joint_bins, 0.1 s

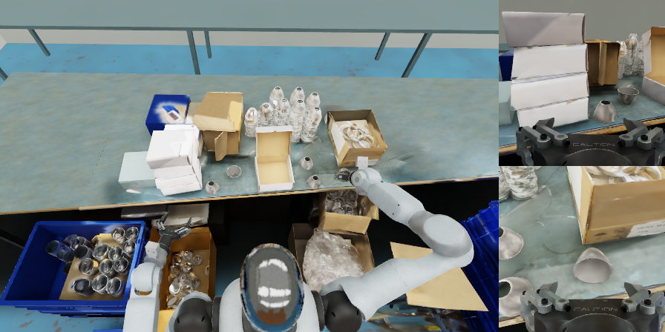R joints -99 -32 48 94 136 -24 24, 592 -450 83, 55 -12 -83, -18 -98 2, 97. L joints 104 -53 -71 -134 -50 26 14, 417 327 135, 93 -26 -28, -27 -96 1, 101. Camera -90 46 1227, 56 -2 -83, -5 -100 -1

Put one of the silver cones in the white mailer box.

126 126 129 125 132 126 128 242 128 128 128 128 128 128 128 255
